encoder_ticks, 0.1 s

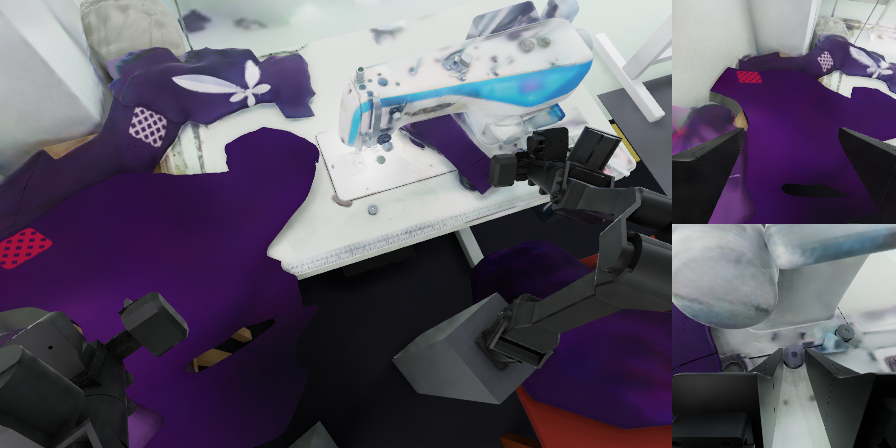R joints -61 96 36 17 -23 -20, 244 -536 32, 66 -41 -63, -52 -85 0, 18. L joints 0 69 73 -43 0 0, 351 229 277, 77 -1 -63, -1 -100 0, 86. Camera 135 42 755, 29 -23 -93, -62 -79 0
1351,3139,2453,2244,1791,1821,18,2049,2835,2880,1555,2053,2050,86

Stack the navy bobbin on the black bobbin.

1394,3038,2417,2181,1821,1847,14,2049,2835,2880,1555,2053,2050,86
